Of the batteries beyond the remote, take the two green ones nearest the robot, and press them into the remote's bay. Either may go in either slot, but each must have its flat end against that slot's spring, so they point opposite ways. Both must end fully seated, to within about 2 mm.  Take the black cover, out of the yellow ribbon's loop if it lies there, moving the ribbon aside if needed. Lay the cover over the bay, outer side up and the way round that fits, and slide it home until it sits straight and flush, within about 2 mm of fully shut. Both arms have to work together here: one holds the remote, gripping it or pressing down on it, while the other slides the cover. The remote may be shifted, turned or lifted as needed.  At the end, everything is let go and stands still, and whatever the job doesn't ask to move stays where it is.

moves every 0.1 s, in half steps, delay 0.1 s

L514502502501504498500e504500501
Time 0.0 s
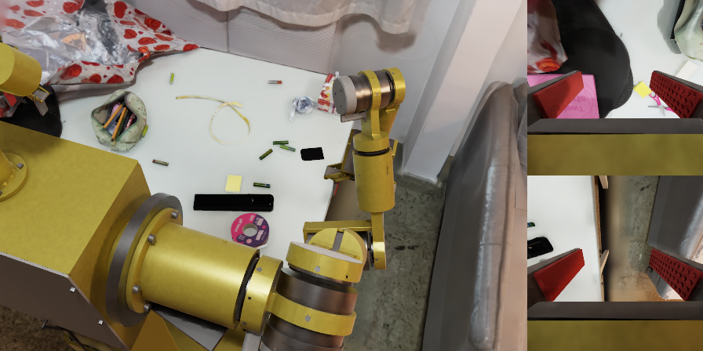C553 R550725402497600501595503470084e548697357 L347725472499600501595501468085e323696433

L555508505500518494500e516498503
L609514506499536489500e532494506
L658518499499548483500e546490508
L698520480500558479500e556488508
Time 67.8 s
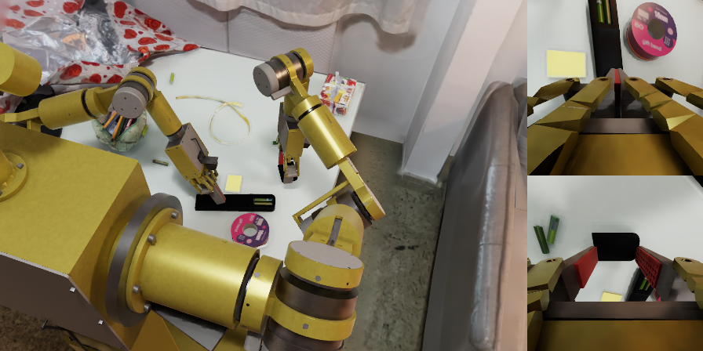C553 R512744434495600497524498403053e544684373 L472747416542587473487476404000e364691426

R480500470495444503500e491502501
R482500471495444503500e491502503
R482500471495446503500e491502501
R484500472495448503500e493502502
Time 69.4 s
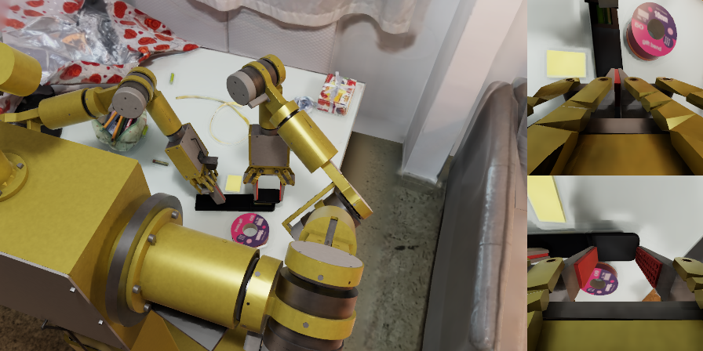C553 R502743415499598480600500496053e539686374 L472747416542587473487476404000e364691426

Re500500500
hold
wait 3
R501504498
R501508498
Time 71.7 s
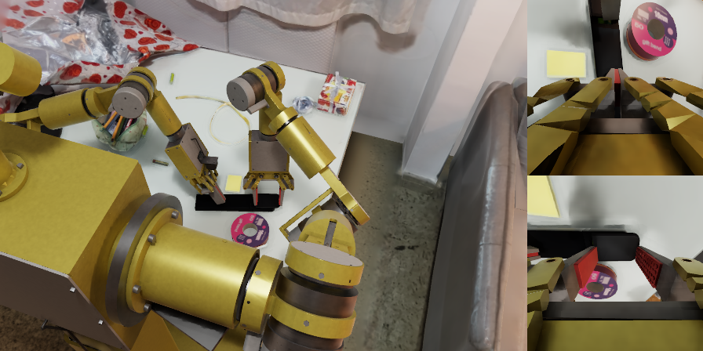C553 R501747414499598480600501499053e538688372 L472747416542587473487476404000e364691426

hold
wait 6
R500500500499500497516
R500500500499500497516
R500498500500500500512
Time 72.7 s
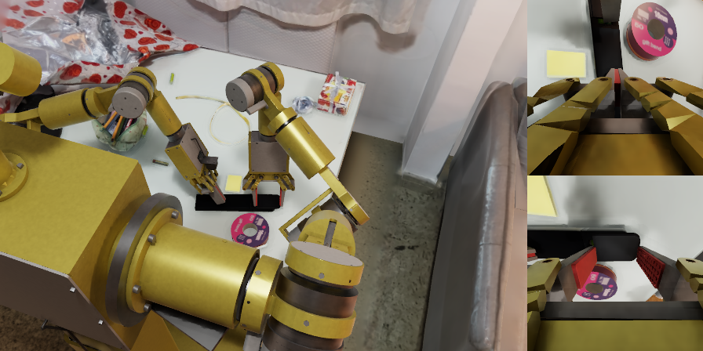C553 R501748414499598479600500499060e538688372 L472747416542587473487476404000e364691426

hold
hold
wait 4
R501500503506500502500
R505500504509502505500
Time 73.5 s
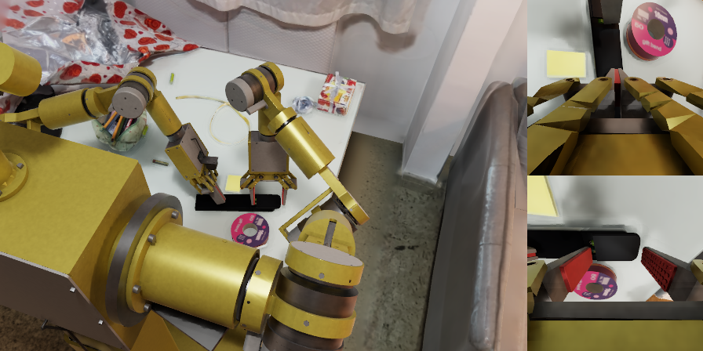C553 R501747414499598480600501499067e538689372 L472747416542587473487476404000e364691426

R508500501509502505500
R506500500508502502500
R506500502508500502500
R504500501507500504500
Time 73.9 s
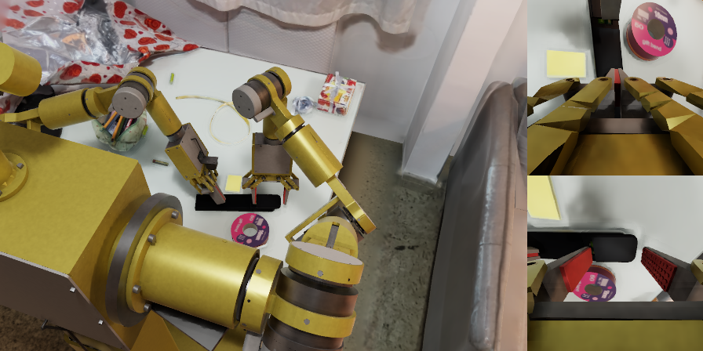C553 R502747415496599487600504498067e541691369 L472747416542587473487476404000e364691426

R504500499
R502502501506502502500
R501504503508502502500
R502506501506500502500
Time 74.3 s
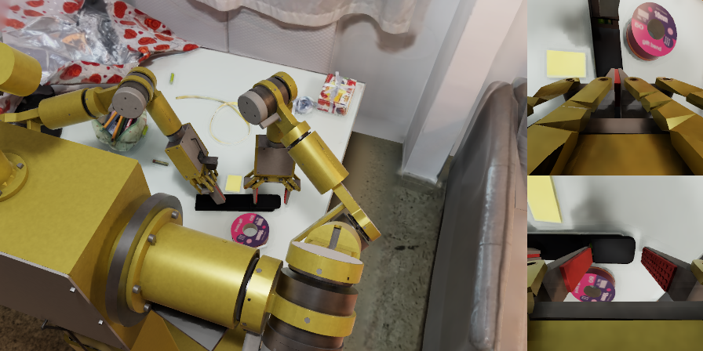C553 R503747415494599491600506498067e543693366 L472747416542587473487476404000e364691426

R500506500506500502500
R499504502507502504500
R502504501507500504500
R502506501506500502500
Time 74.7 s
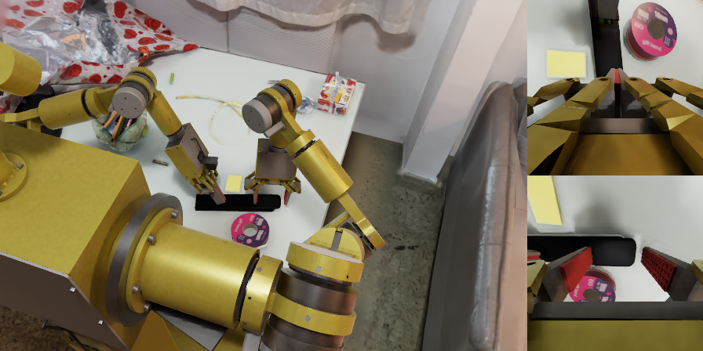C553 R502748415491600496600509497067e545695362 L472747416542587473487476404000e364691426

R500506500506502502500
hold
hold
hold
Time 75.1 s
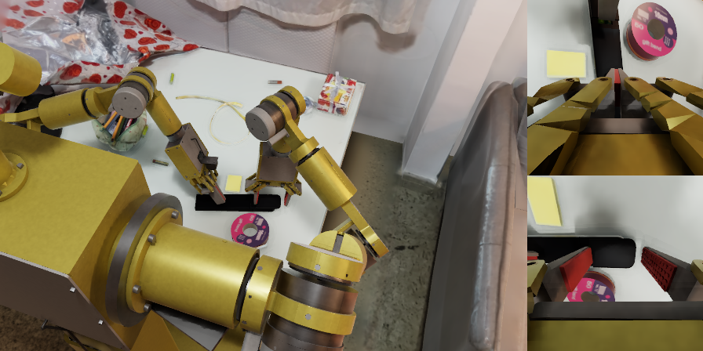C553 R503749416490599500599510497067e546697360 L472747416542587473487476404000e364691426

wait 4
R497500501
R496500501
R496500501
R494502500
R494500500
R496500501
R496500501
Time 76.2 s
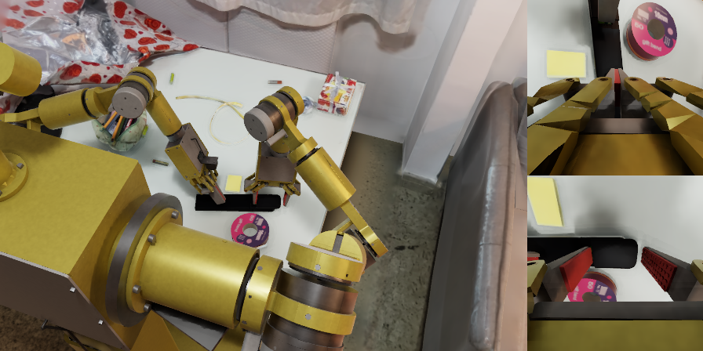C553 R502749416490600500599510497067e546697360 L472747416542587473487476404000e364691426

R496500501
hold
R496500499
R494500498
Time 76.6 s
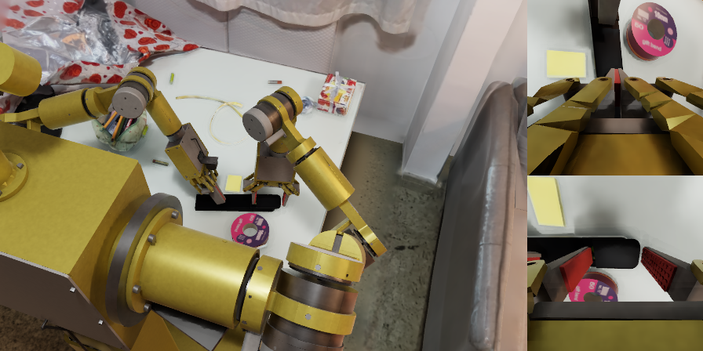C553 R501749416490600500599510497067e546697360 L472747416542587473487476404000e364691426

R494500500
R496500501
R496500501
R496500501
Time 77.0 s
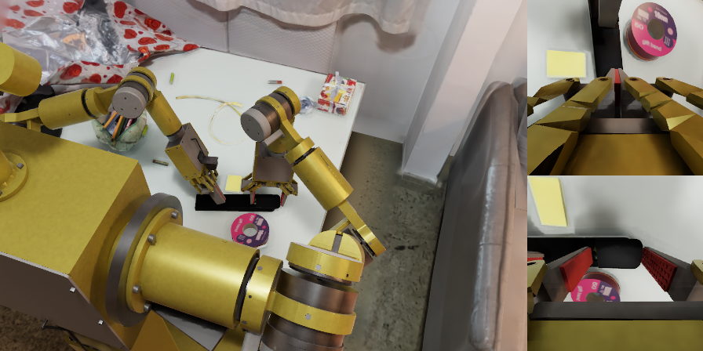C553 R500749416490600500599510497067e545697360 L472747416542587473487476404000e364691426

R494500500
R496500501
R496500501
R496500501
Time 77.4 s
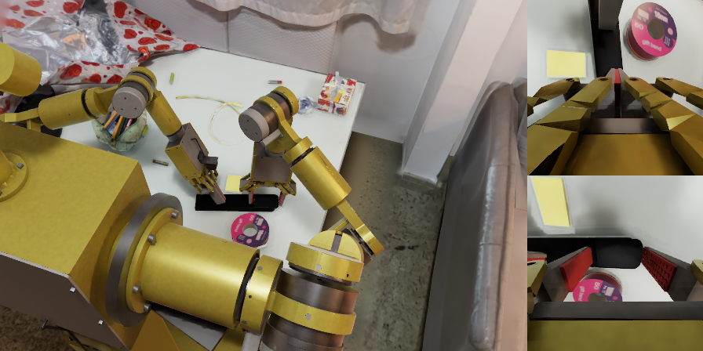C553 R499749416490599500599510497067e544697361 L472747416542587473487476404000e364691426

R496500501
R496500501
R496500499
R494500498
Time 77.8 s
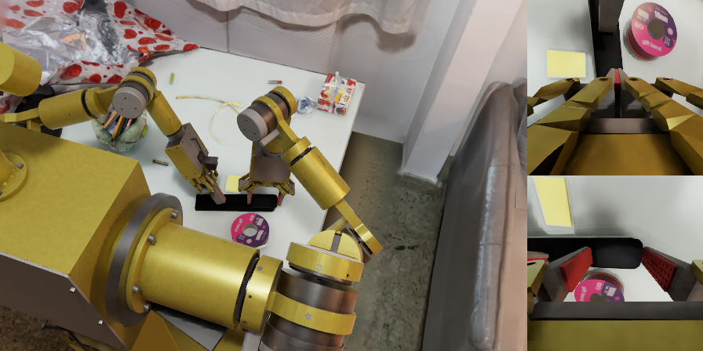C553 R498749416490600500599510497067e544697361 L472747416542587473487476404000e364691426

R494500500e487508500
R496500501e485508500
R494500500
R496500501
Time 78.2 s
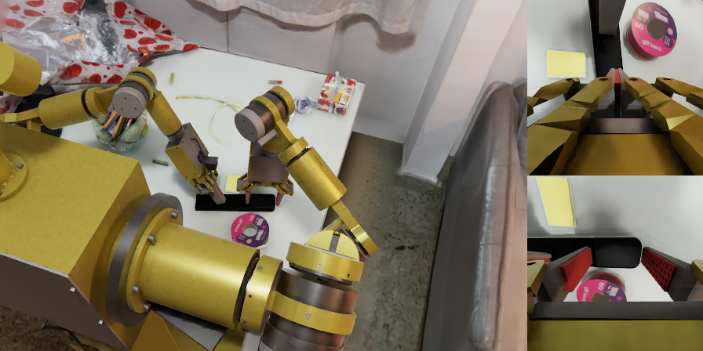C553 R497749416490600500599510497067e542698361 L472747416542587473487476404000e364691426

R497500501
R496500501
R496500501
R496500501
